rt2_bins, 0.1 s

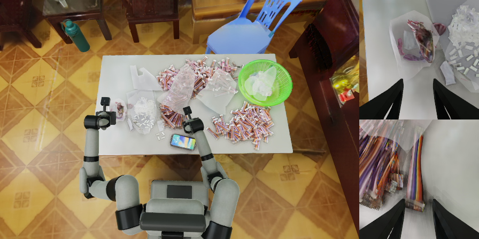R 483 -58 15, 32 12 -94, 35 -94 0, 36. L 476 381 146, 45 -1 -89, -2 -100 0, 41. Camera 67 -21 1280, 33 2 -94, 3 -100 -1

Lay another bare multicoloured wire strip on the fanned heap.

0 127 128 128 128 128 128 153 128 128 128 128 128 128 137
